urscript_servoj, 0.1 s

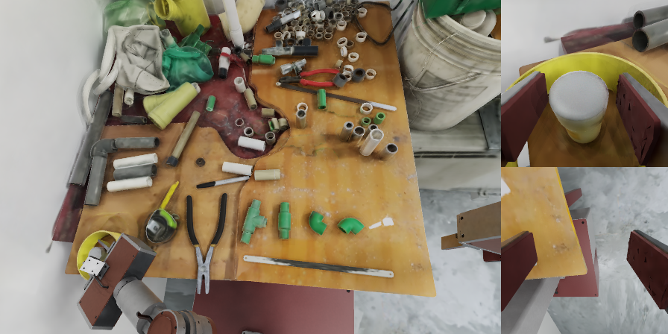R joints 137 -59 -112 -91 59 125 40, 405 -362 83, -9 15 -98, -15 -98 -14, 63. L joints -73 -103 143 -98 87 120 -93, 299 376 44, 28 86 -42, 94 -33 -4, 45. Camera 348 -58 589, 32 18 -93, 13 -98 -15
servoj([2.3919, -1.0314, -1.9538, -1.5970, 1.0251, 2.1805, 0.6931]) # right
rq_move(64) # right
servoj([-1.2811, -1.7975, 2.4912, -1.7115, 1.5151, 2.0984, -1.6279]) # left
rq_move(117) # left

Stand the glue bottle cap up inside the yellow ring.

servoj([-1.3011, -1.7835, 2.5220, -1.7226, 1.5000, 2.1380, -1.6174]) # left
rq_move(83) # left
